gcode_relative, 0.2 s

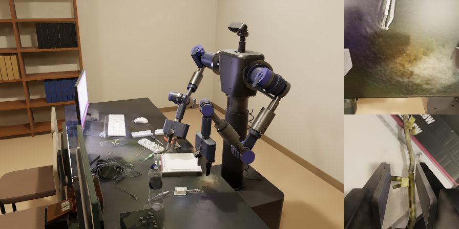R 488 157 83, 41 28 -87, 55 -83 0, 21. L 421 474 115, 2 0 -100, -1 -100 0, 90. Camera 1028 1676 890, -32 -88 -34, -94 34 0

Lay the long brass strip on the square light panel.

T1 G91 G1 X-28.0 Y47.6 Z-1.2 A0.0 B-0.3 C0.8 S0.0
T2 G91 G1 X0.0 Y0.0 Z0.0 A0.0 B0.0 C0.0 S89.1
